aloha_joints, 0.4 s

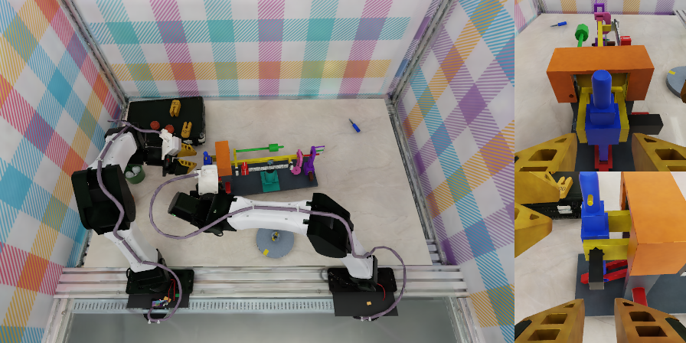R joints 76 120 100 -37 52 54, 250 150 167, 84 13 -52, 12 -99 -4, 19. L joints 10 103 75 -70 70 100, 332 206 183, 12 -93 -35, -99 -12 -2, 36. Camera -163 1 960, 50 1 -87, -1 -100 -1
[0.179, 1.792, 1.314, -1.221, 1.216, 1.738, 0.38, 1.325, 2.100, 1.748, -0.640, 0.901, 0.935, 0.20]

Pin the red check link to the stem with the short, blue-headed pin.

[0.197, 1.813, 1.345, -1.290, 1.219, 1.773, 0.39, 1.325, 2.101, 1.748, -0.640, 0.901, 0.935, 0.20]
